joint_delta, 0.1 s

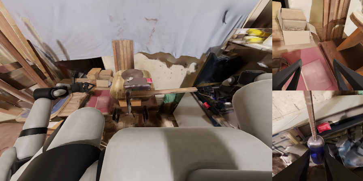R joints -25 96 -32 -106 -4 18 -66, 409 -530 152, -2 -19 -98, 96 -28 3, 27. L joints 20 53 45 -117 53 49 -42, 510 413 198, 78 -43 -46, -35 -90 25, 64. Torso joints 669. Base. Camera 62 60 585, 71 0 -71, -1 -100 0

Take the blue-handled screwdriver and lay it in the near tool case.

R522516498535476430530473 L509504500509483496514501 B500500500
